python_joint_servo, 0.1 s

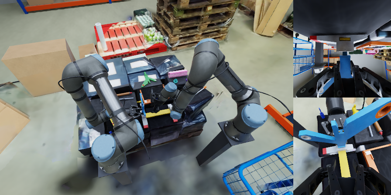R joints -31 -141 -119 15 99 -21, 386 64 105, 9 44 -89, 99 -16 2, 61. L joints -69 -153 -127 -49 25 -29, 387 148 91, 1 -97 -24, 100 1 1, 37. Camera -264 245 1146, 59 -12 -79, -22 -98 -1
right.servo_j([-0.545, -2.469, -2.082, 0.255, 1.734, -0.362])
right.gripper.move(0.061)
left.servo_j([-1.196, -2.662, -2.221, -0.850, 0.433, -0.507])
left.gripper.move(0.037)

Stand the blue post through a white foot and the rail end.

left.servo_j([-1.196, -2.672, -2.216, -0.846, 0.433, -0.506])
left.gripper.move(0.000)
